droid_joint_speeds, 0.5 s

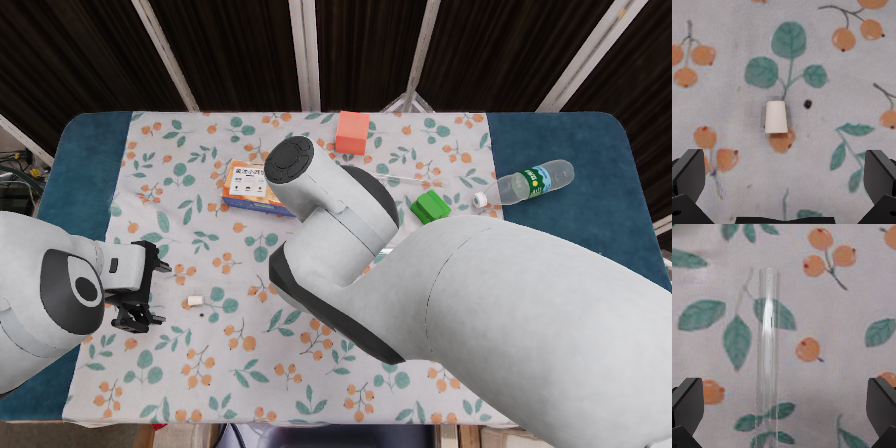R joints 9 17 18 -125 -27 131 89, 486 -53 116, 1 -29 -96, -100 -4 0, 85. L joints -3 -5 15 -157 -24 147 75, 379 300 113, 1 -25 -97, -100 -5 0, 85. Camera 235 -23 852, 36 1 -93, 2 -100 0

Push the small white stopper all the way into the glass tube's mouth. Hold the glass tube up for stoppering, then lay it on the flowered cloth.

[0.05, 0.07, -0.03, 0.04, -0.06, -0.03, 0.06, 0.00, 0.01, 0.05, -0.01, 0.01, -0.11, 0.02, 0.11, 0.00]
